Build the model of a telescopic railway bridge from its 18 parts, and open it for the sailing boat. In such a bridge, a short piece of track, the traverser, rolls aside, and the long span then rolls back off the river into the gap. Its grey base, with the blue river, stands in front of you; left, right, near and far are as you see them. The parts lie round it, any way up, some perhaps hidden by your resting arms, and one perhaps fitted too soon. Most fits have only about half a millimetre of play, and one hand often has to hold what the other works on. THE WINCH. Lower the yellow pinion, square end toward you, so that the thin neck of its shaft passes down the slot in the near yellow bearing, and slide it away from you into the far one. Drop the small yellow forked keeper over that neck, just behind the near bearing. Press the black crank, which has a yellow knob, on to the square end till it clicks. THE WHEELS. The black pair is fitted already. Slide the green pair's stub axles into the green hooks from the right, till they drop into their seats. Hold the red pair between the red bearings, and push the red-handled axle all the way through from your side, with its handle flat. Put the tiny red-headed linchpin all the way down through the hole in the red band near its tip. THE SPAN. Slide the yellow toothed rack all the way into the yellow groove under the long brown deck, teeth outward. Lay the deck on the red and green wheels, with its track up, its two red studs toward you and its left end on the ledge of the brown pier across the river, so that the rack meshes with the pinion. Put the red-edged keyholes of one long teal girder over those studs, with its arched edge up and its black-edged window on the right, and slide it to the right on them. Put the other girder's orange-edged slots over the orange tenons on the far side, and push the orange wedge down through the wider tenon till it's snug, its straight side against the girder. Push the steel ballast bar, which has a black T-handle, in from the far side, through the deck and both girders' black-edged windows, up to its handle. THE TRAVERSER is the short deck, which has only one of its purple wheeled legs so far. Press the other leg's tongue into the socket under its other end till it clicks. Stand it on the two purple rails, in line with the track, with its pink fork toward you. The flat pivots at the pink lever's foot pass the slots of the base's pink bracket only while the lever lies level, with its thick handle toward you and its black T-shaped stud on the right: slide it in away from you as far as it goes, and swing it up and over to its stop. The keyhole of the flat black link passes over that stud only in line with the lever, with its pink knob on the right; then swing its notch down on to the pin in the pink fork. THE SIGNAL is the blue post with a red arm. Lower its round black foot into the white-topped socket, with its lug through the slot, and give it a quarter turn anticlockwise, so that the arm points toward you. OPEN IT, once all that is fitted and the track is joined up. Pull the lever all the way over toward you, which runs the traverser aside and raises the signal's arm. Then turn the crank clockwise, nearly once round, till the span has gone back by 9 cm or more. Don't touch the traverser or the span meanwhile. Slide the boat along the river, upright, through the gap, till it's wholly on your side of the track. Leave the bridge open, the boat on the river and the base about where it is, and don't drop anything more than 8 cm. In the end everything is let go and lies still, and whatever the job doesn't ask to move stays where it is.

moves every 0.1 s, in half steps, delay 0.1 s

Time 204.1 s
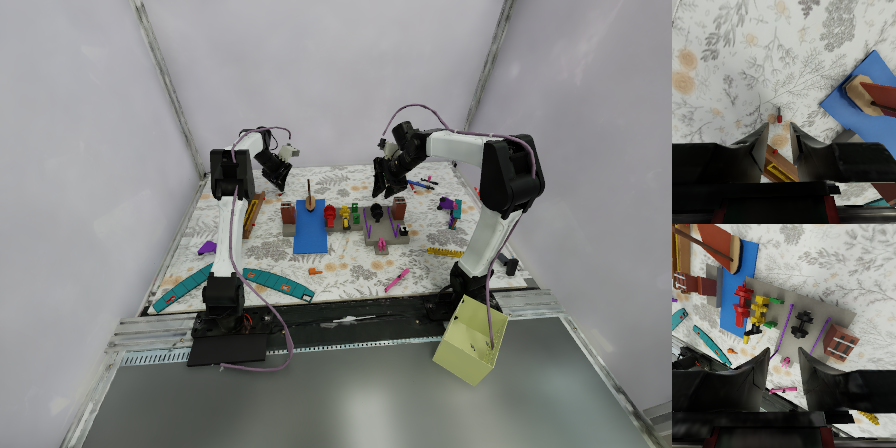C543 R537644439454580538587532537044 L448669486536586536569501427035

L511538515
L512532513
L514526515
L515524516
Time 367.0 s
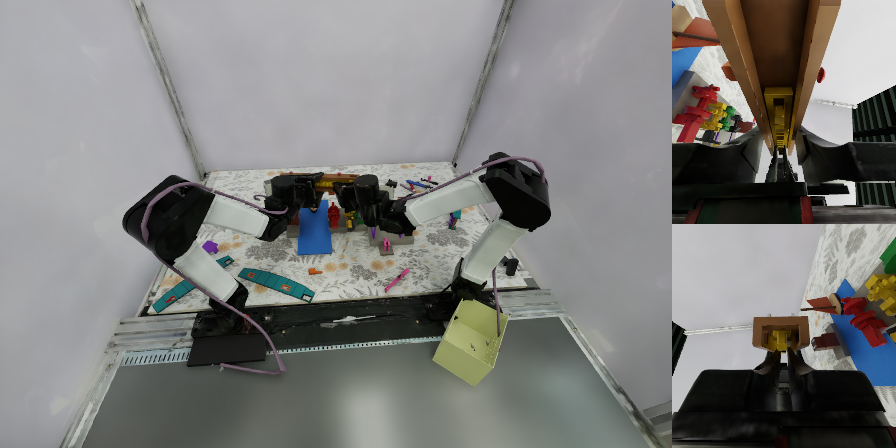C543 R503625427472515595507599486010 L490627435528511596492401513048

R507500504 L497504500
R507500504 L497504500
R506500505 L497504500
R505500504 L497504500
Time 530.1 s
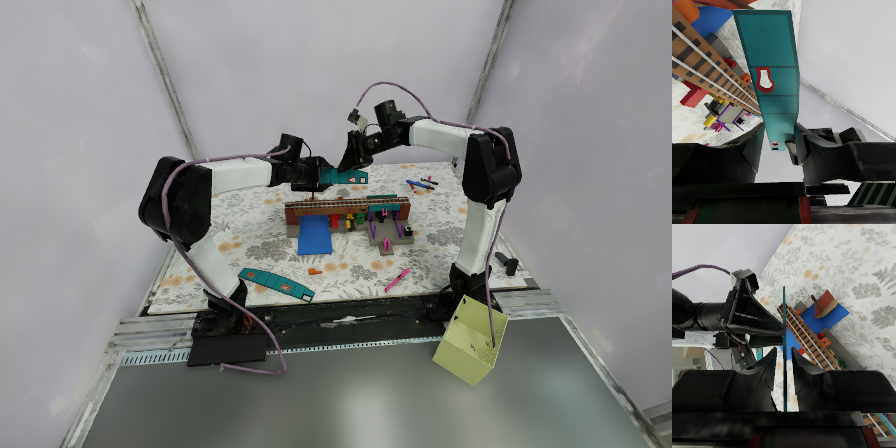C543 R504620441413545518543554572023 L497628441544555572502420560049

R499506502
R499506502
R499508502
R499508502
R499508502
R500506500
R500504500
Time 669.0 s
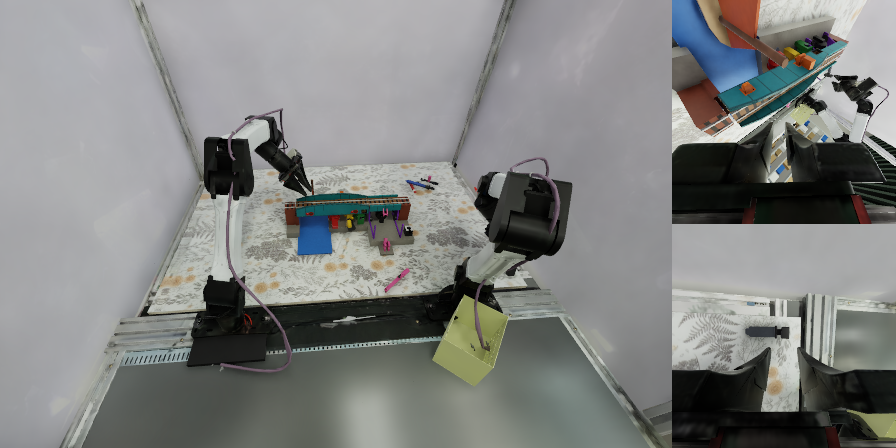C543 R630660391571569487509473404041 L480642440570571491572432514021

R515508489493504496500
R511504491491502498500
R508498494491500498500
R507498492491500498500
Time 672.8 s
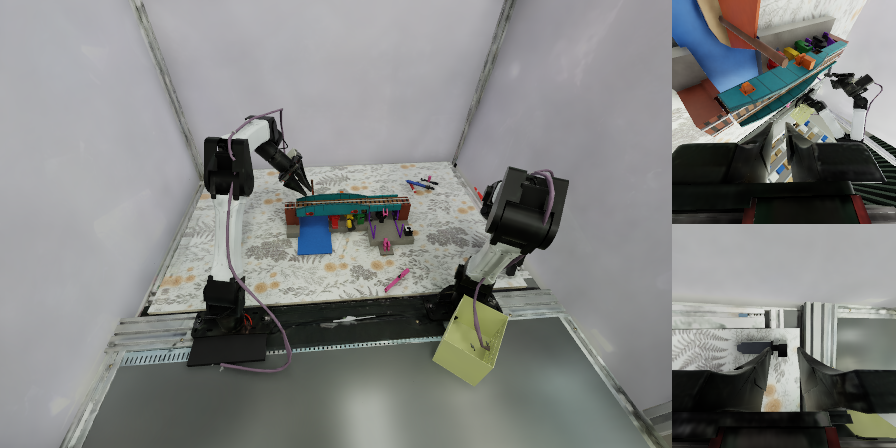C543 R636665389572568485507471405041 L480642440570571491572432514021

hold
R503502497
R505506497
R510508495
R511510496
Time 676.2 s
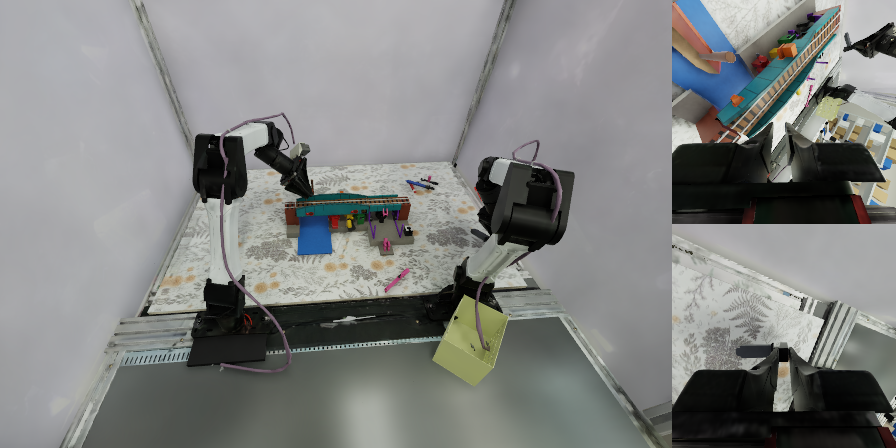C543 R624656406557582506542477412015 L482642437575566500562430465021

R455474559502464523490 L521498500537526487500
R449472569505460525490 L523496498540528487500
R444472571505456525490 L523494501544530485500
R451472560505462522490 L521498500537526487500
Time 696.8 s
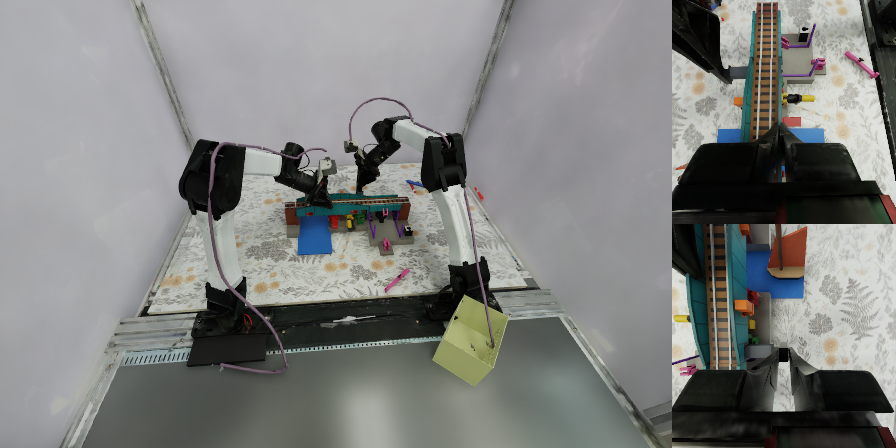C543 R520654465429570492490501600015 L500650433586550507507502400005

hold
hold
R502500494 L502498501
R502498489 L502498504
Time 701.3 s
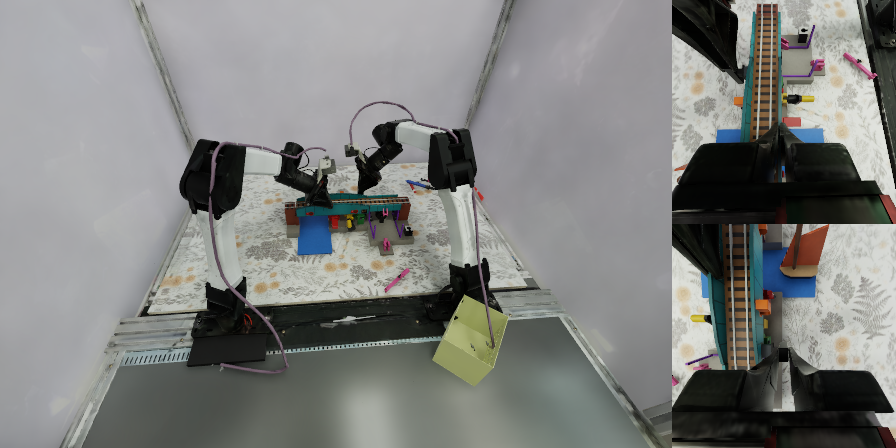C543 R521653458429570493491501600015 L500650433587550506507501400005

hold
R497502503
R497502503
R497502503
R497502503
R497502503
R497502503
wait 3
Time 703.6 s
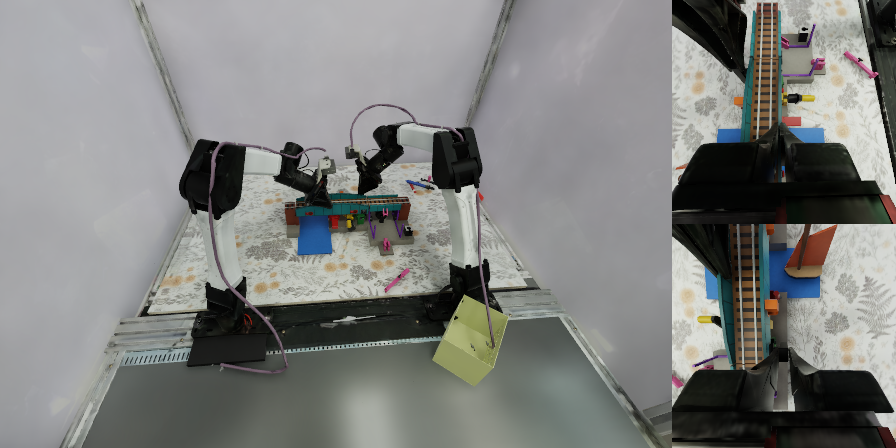C543 R521653455429570494492501600015 L500650434586550507507501400005

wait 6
R503500497
R502500494 L503500500
R502500494
R502500494
R502502494
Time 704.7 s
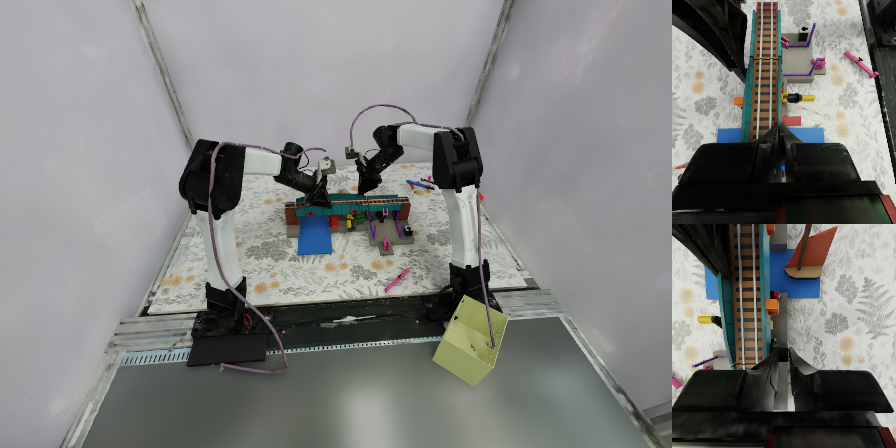C543 R521653455429570494492500600015 L500650433586550507507501400005

R501502496
R503502497
hold
hold
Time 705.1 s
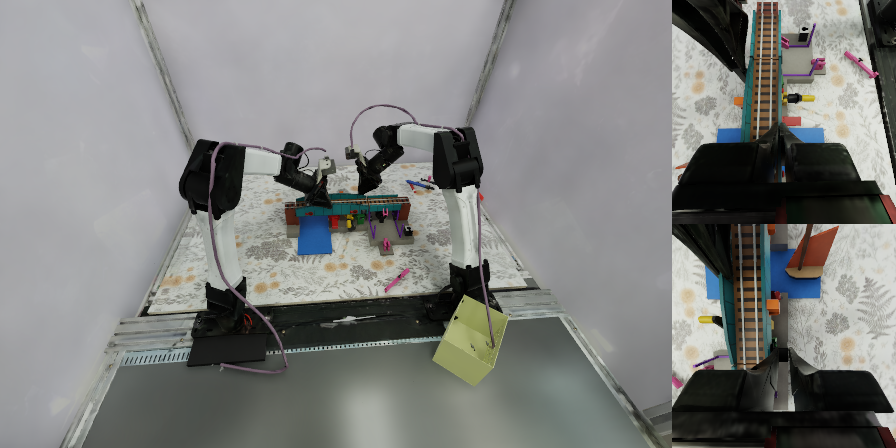C543 R521653455429570494492501600015 L500650433586550507507501400005

hold
R501500496
R502500494
R502500494
R502500494
R502502494
R502502494
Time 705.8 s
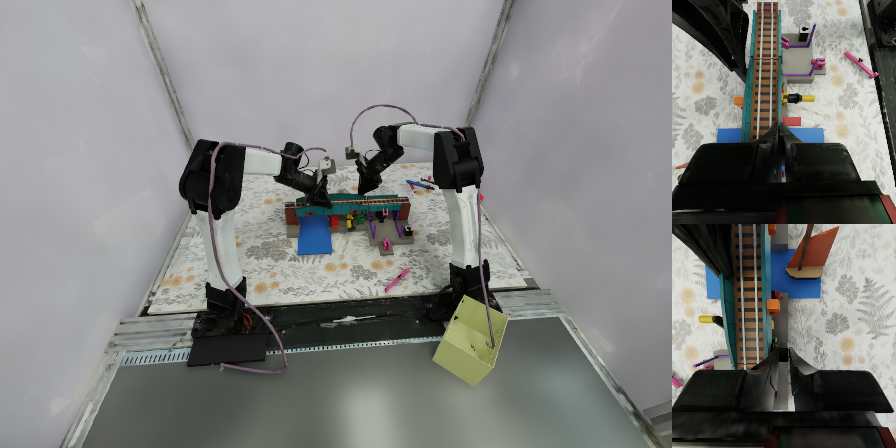C543 R521653455429570494492500600015 L500650433586550507507501400005

R502502494
R502502494
R501502496
R501502496
R501502498
R500502503500500500490
R500502503
hold
R500502503500500500514
R500502503500500500509
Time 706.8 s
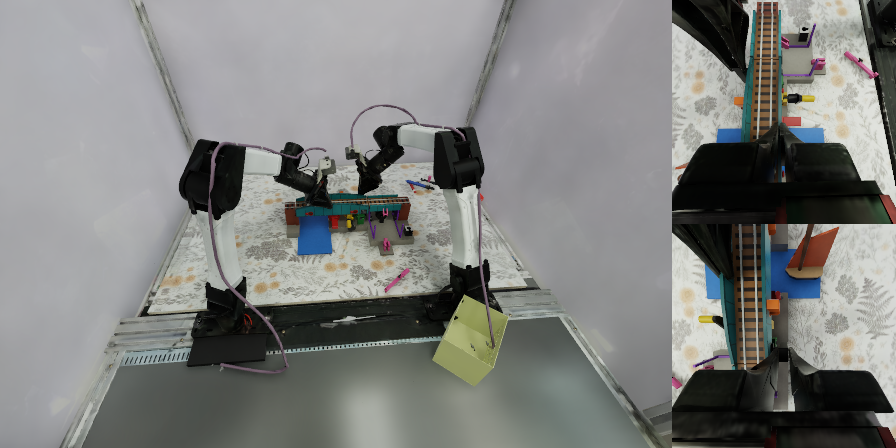C543 R521653455429570494492500600015 L500650433586550507507501400005

R500502503500500500508
R498502509
R497502510
R497502510
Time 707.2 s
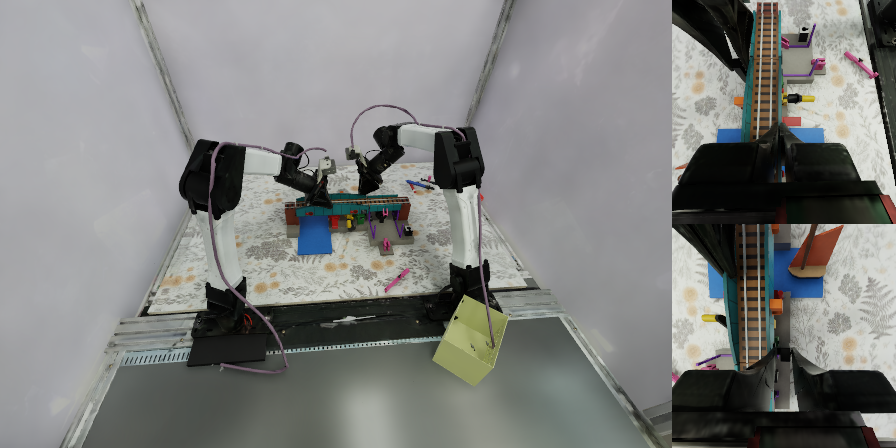C543 R522653454429570493492501600023 L500650433586550507507501400005

R497502510
R497502510
R497502510
R498502509
R498500509
R498500509
R498502509
R498502509
R498500509
R499500507
R499502507
R499502504
R500502506
R499502504
R500502506
R499502504
R499502504
R499502504
R499500504
R499500504
R499498504
hold
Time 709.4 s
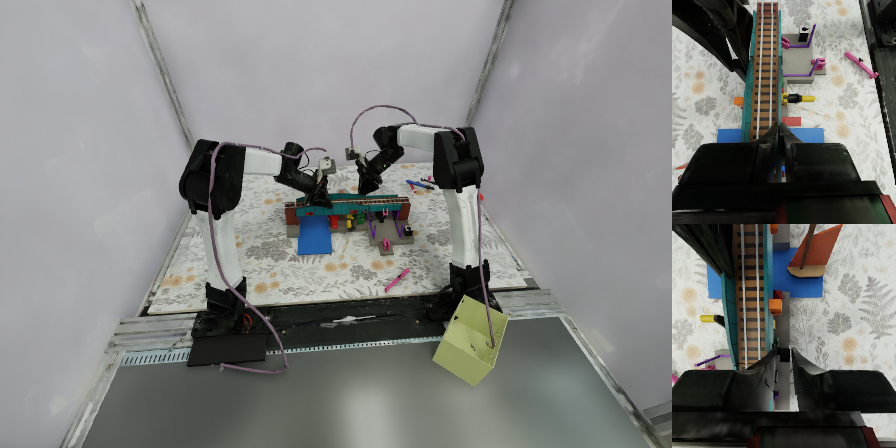C543 R521654454429570493492501600023 L500650433586550507507501400005

L497500500
L494500500
L494500500
L496500499
L496500499
L496500499
L496500499
L496500499
L496500499
hold
L496500499
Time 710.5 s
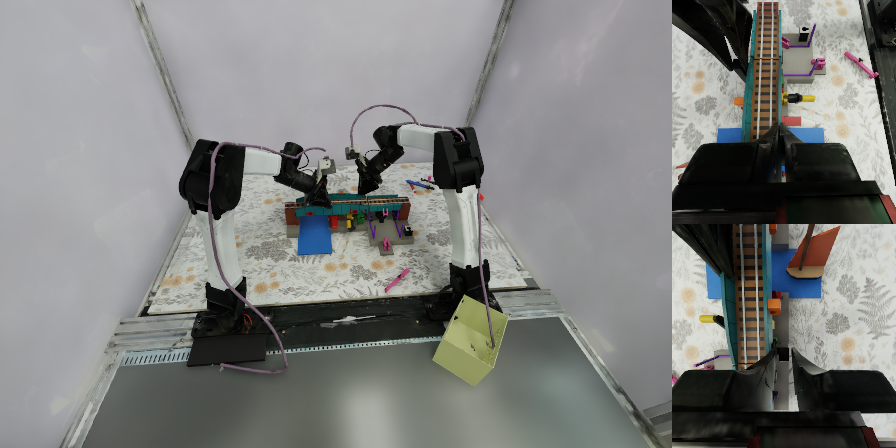C543 R521653454429570494492500600023 L500650434586550507507501400005

L496500499
L496500499
hold
hold
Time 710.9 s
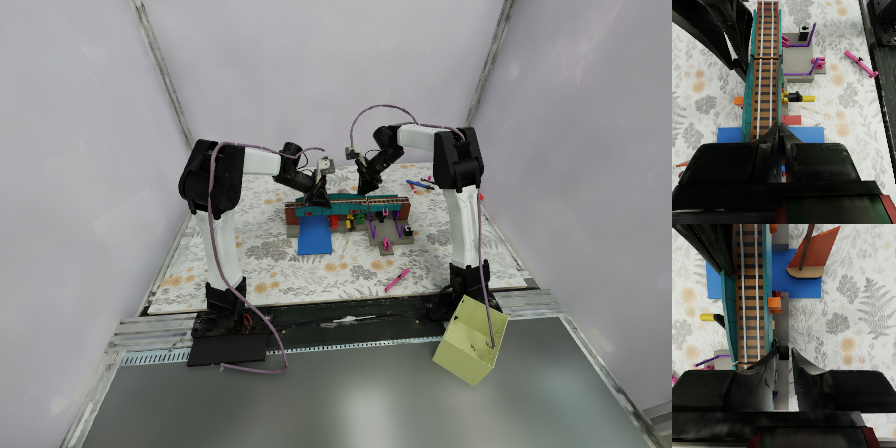C543 R521653454429570494492500600023 L499650434586550507507501400005

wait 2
L500500497500500500518
L500498497500500500518
L501500498500500500516
L501500498
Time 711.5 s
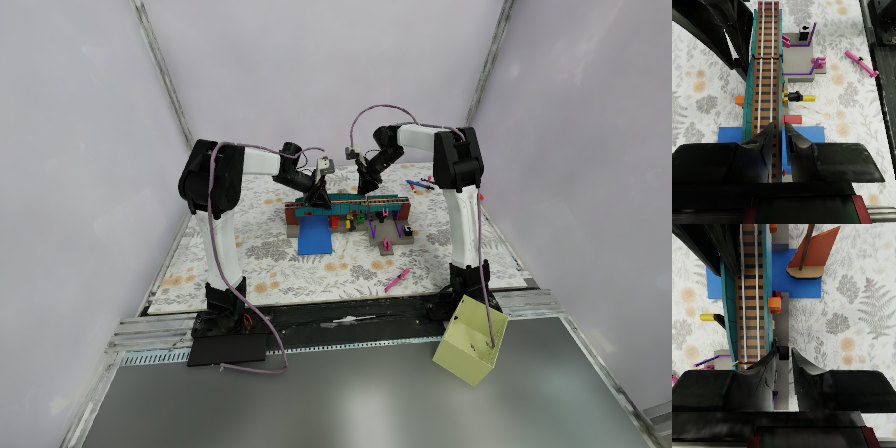C543 R521653454429570494492500600023 L499650434586550507507502400021

L503502497
L503502497
L503502497
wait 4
L501492498
L501484498
R501492498 L501468498
R501484498 L498454499497498500500
R500466497 L486446501497492503500
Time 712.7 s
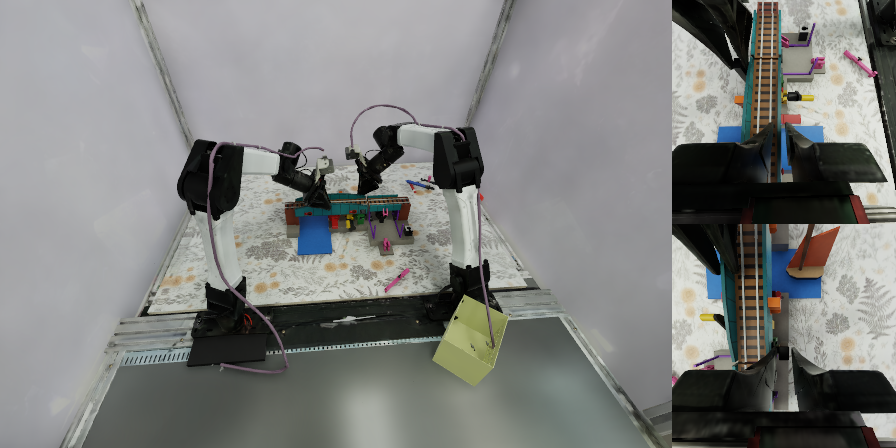C543 R521653455429570494492500600023 L498649433586550507507501400021

R501454496 L472440505498488506500
R506450481500498497500 L445448503497476513500
R512454468501494496500 L418458506496466520500
R513472464498494493500 L427476508494468519500
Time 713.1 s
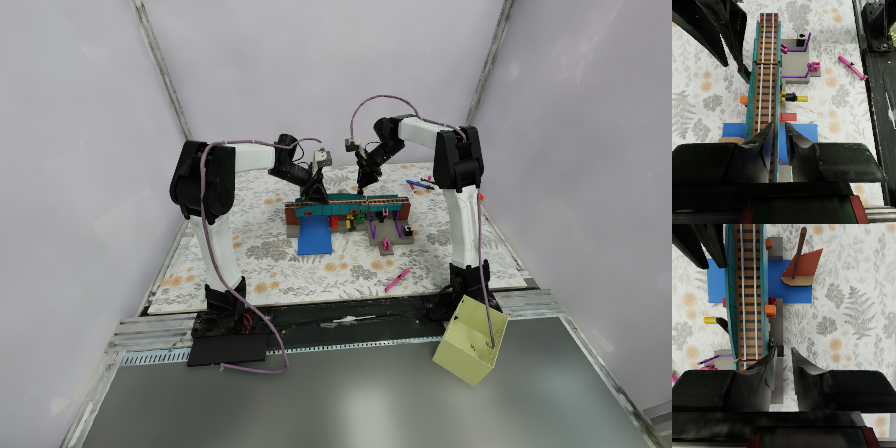C543 R521647457428569496492497600023 L494641432585552512513502401021

R521468442505488491500 L420488505493466523500
R527462423513484490500 L413502500489462525500
R526462427515484492500 L425510499488466524500
R531470418515482489507 L429510497490468521500
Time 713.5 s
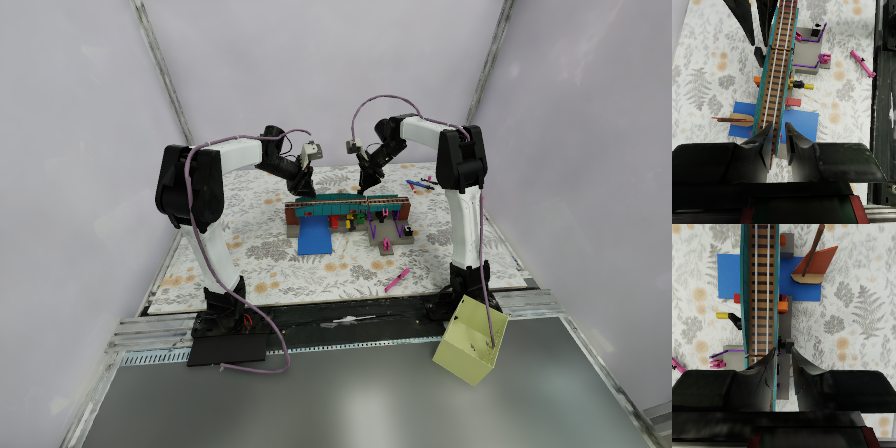C543 R523644448430571493486497599023 L484637432578558524526504404021

R533484418513482488507 L440512496490472518500
R543506400510480482505 L440516496488472516500
R536506421507484485500 L450514500488478514500
R534504424507482485500 L460512500491480511500
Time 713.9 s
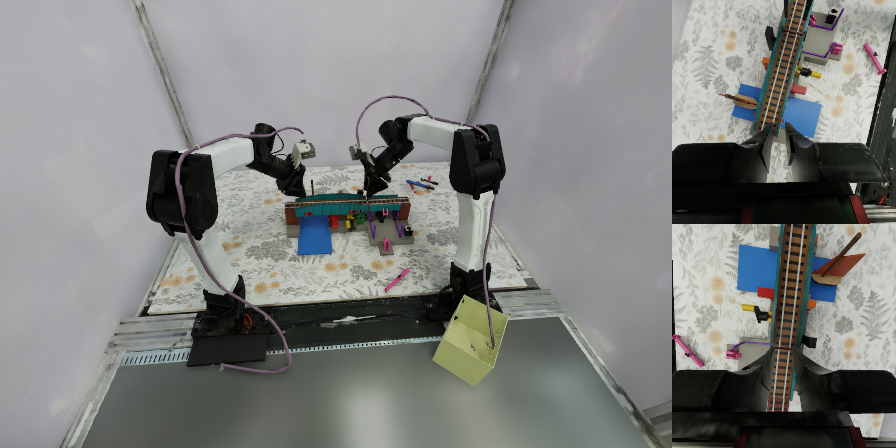C543 R527643438433574491478493597029 L477636432572563530535505407021

R536510421507482485500 L469512500492484509500
R545524402503480481500 L470510501492484509500
R539518415503484484500 L472510502493486508500
R539516418505482485506 L475510502493488508500
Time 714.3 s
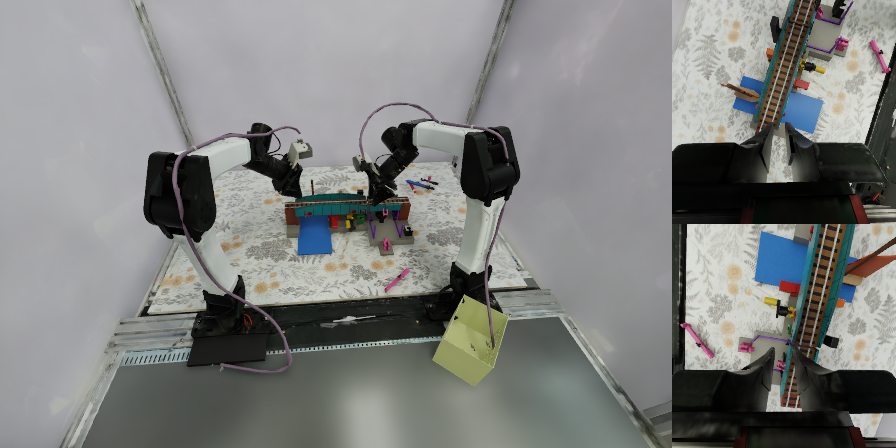C543 R530644428437577487471492595029 L475636431569565532538504408021

R543524416503482484506 L479510503495490506500
R549538403500480482505 L483510501495492506500
R542530417500482484500 L485510503493492505500
R541530419500480484500 L485510503493492505500
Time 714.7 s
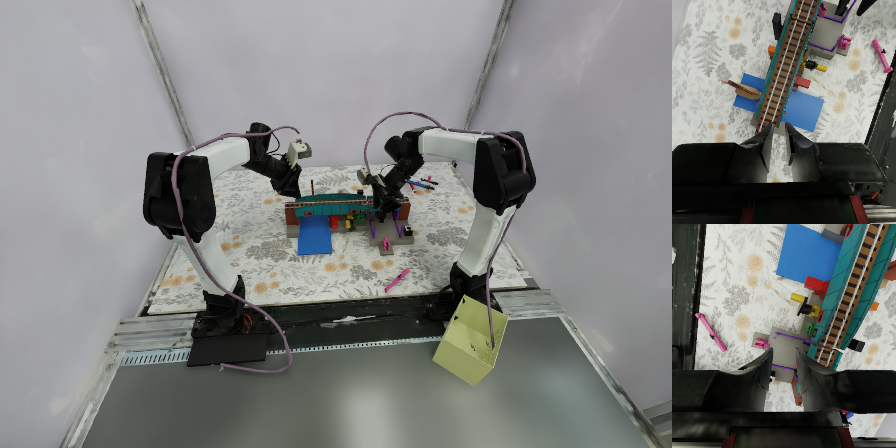C543 R534648417441579483463492593035 L474636431568565532539504408021

R543536416499480483500 L487508502495492503500
R549546403497476482500 L492506503497494503500
R543538416499480483500 L496504505
R543536419499478483500 L499504502
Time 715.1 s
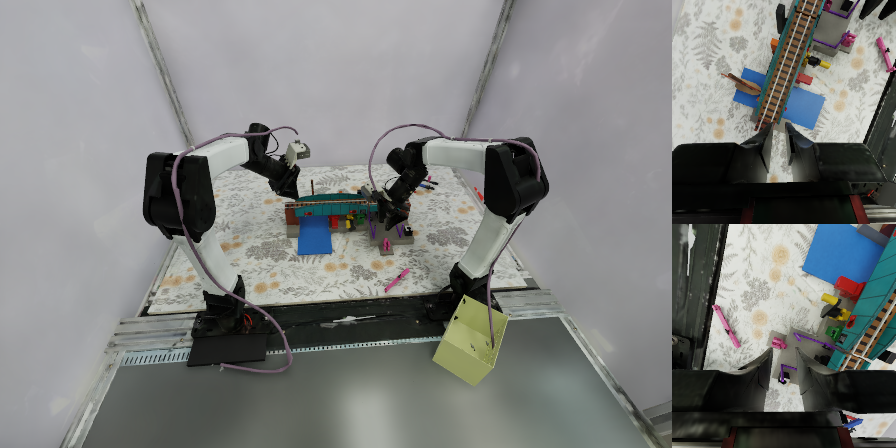C543 R538652407447582478455494589035 L472637431566567533542503409021

R545538417499476483500
R551548404497472482500
R546540418497476485500
R545538423499476486500
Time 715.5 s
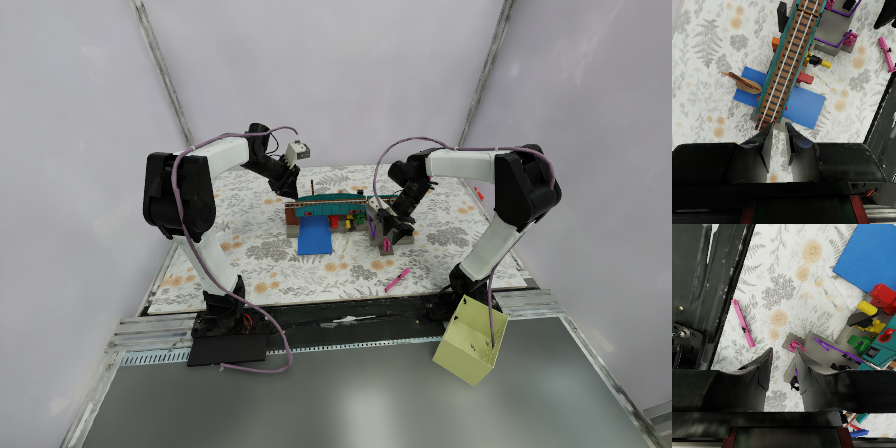C543 R542657396453584473445496584035 L472637431566567534543503410021

R543538429499476486500
R544542424497474485500
R539534436498478487500
R534530448501480490500
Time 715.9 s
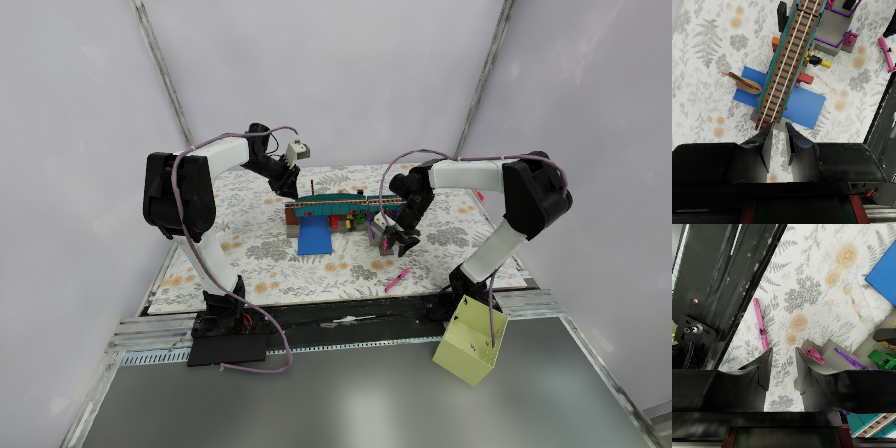C543 R545661388458585468437498577035 L472637431566567533543503410021

R533528455501482490500
R531528458501482490500
R528526464501484493500
R526524467501486493500 L502498504
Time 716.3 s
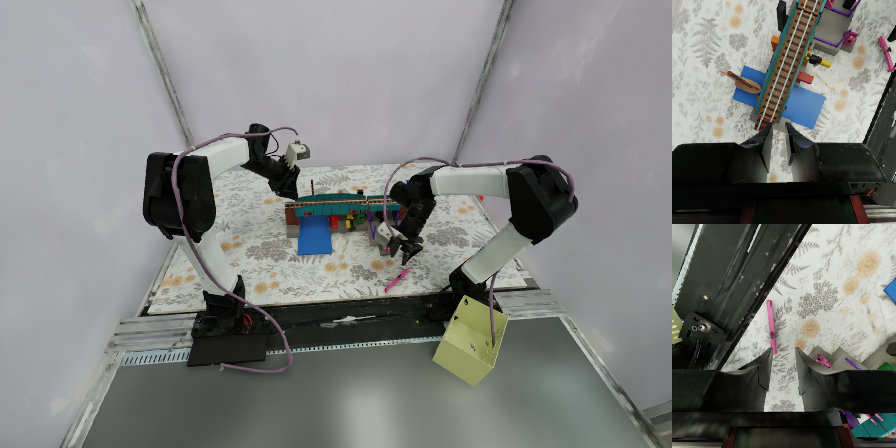C543 R546664384461585465432499573035 L472638431566568533543503410021

R523520473501490493500
R518520476501492493500
R517524477501494493500
R517526477501496493500
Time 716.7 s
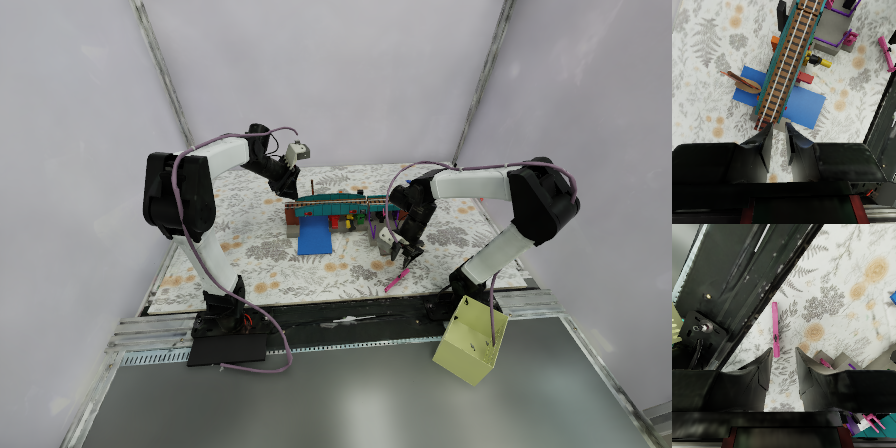C543 R547665382462585464429498571035 L472637431566568533543503410021

R518524479499498492500
R519516484501498493500
R520514486499500492500
R521512484499500492500
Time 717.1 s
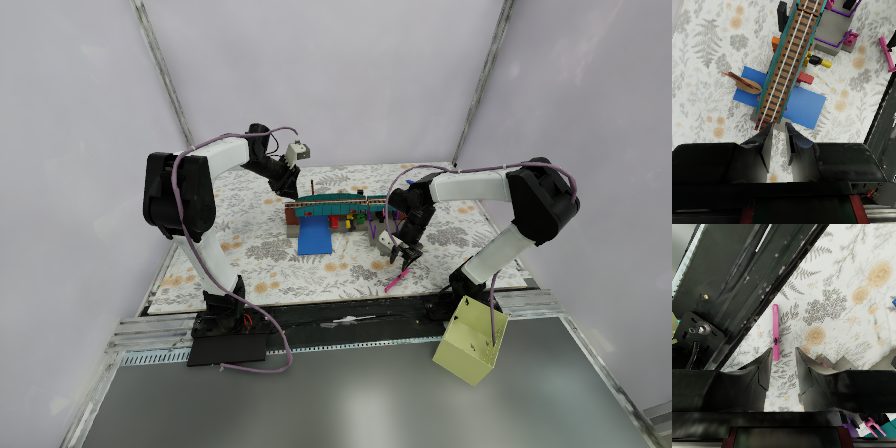C543 R546666382462585465428497570035 L472637431566567534543503410021

R523512483498500490500
R523512483498500490500
R520510486498500490500
R515508489498500493500
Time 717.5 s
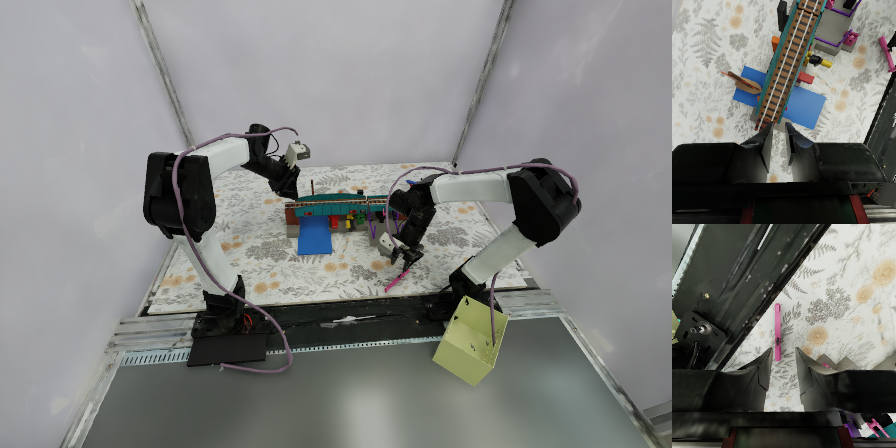C543 R548667381464586465428498570035 L472638432566568533543503410021

R509504492
R508502494
R504500495
R503498497
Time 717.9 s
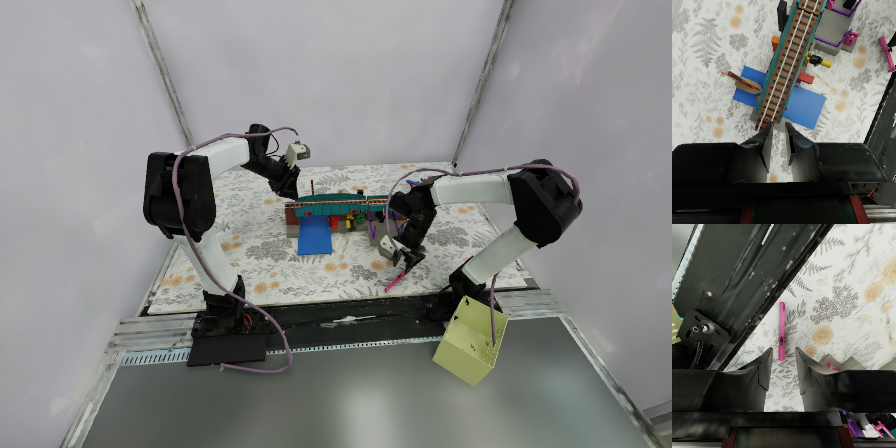C543 R549668380465587465428500570035 L472638432566568533543503410021

R503498497
hold
hold
hold
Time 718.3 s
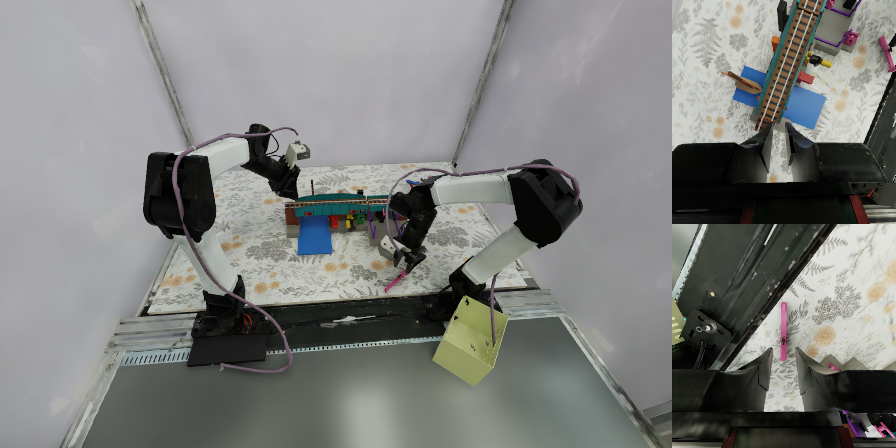C543 R549668379466587464428501570035 L472638432566568533543503410021

hold
hold
hold
hold
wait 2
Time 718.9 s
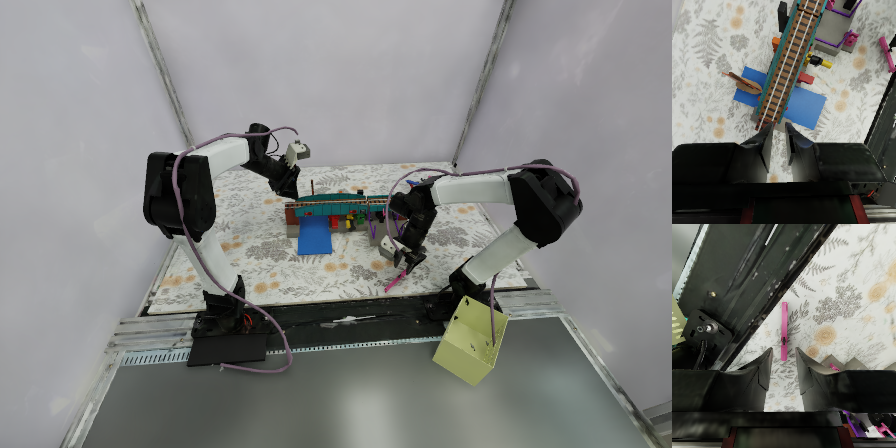C543 R549668379466587464428501570035 L472637432566567534543503410021

hold
R496504499
R494508498
R493512496
R491518495
R490522494
R487522494
R485522495
R485522495
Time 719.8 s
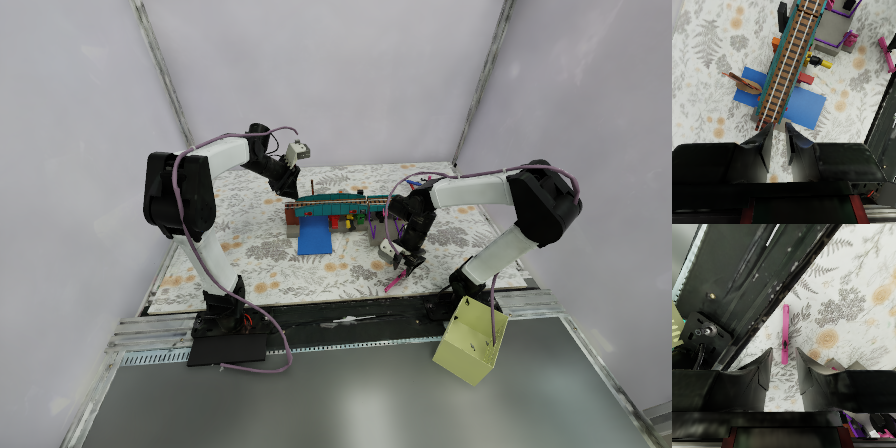C543 R548670378466587464428501569035 L472637432566567534543503410021

R488524495
R488524495
R487526494
R485526495
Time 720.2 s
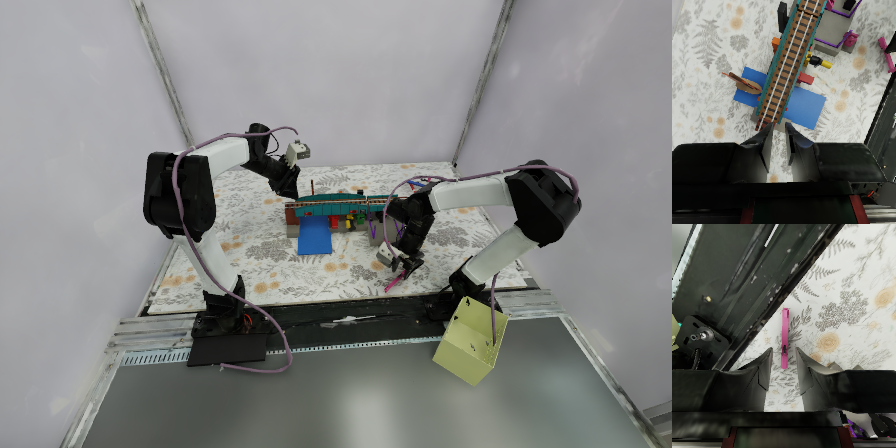C543 R548672377466587464428501569035 L472637432566567534543503410021

R487520497
R490514499
R491510498
R494510498
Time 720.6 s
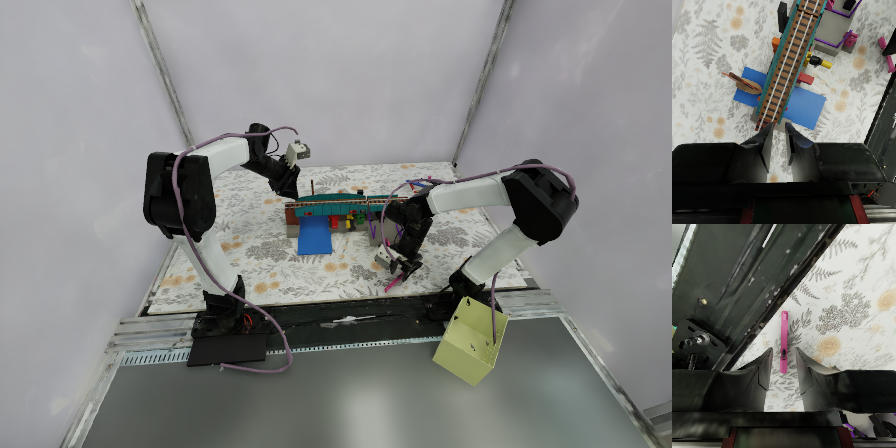C543 R547673377466587464428500569035 L472637432566567534543503410021

R494510498
R494508498
R496506499
R496502499
